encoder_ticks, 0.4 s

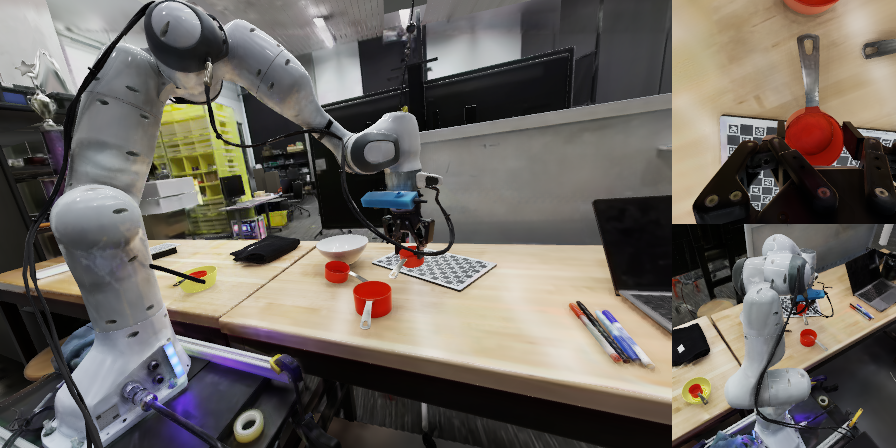R joints -28 24 -22 -112 13 134 -32, 411 -466 77, 1 -1 -100, 44 90 0, 62. Camera -273 -560 337, 90 38 -23, 36 -92 -13
1733,2318,1793,778,2194,3573,1687,62

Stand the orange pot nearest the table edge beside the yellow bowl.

1742,2303,1784,772,2183,3556,1701,21
